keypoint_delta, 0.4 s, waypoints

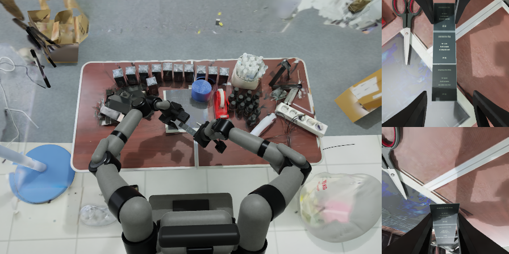R 55 1193 385, -33 92 23, -58 0 -82, 27. L -33 1178 438, 45 85 -28, -57 3 -82, 49. Camera 1272, 2 94 34, 100 -2 0

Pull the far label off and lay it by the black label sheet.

R502502496494500492507500510 L506497501500500498504499506
